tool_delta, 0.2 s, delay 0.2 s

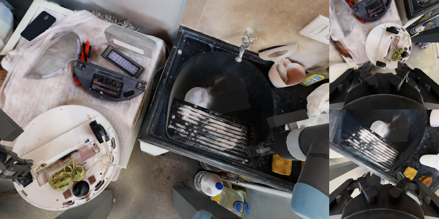R 373 584 32, 1 100 1, 97 -1 23, 85. L -289 499 15, -1 100 -1, 76 0 -65, 85. Camera 935, 11 97 24, 99 -12 0

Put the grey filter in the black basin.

R541413434499500472499 L500500500
